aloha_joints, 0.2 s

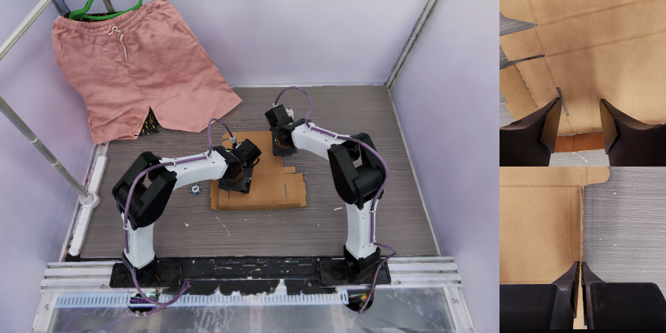R joints 28 116 79 -27 14 23, 406 -116 32, 49 0 -87, 3 -100 1, 1. L joints -46 111 71 -35 -13 -33, 275 44 19, 34 -4 -94, -19 -98 -2, 49. Camera -170 -9 944, 50 0 -87, -1 -100 -1
[-0.809, 1.935, 1.243, -0.603, -0.227, -0.584, 0.55, 0.487, 2.022, 1.386, -0.475, 0.237, 0.404, 0.01]

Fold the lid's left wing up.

[-0.812, 1.982, 1.219, -0.522, -0.225, -0.599, 0.55, 0.507, 1.998, 1.411, -0.540, 0.267, 0.412, 0.00]
